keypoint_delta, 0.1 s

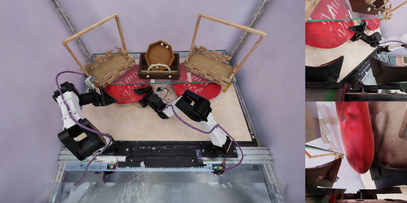R -133 791 491, -59 20 78, 11 98 -17, 89. L -256 646 370, 71 47 52, 69 -62 -37, 89. Camera 863, -3 88 48, 100 4 0

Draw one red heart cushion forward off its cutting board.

R498505510493505499503513494
